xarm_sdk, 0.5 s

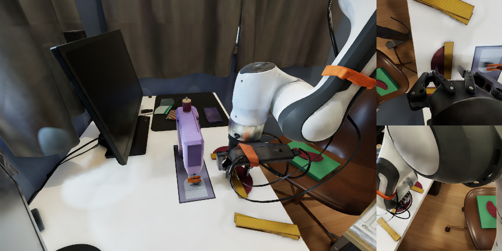R 347 385 23, 0 0 -100, 38 93 0, 66. Camera 98 691 460, 74 -39 -55, -48 -88 -2
arm.set_servo_cartesian([346.7, 385.3, 22.6, -179.8, 0.2, 158.0])
arm.set_gripper_position(631)

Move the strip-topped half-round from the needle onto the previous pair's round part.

arm.set_servo_cartesian([340.4, 367.5, 12.4, -179.9, -0.3, 158.4])
arm.set_gripper_position(850)
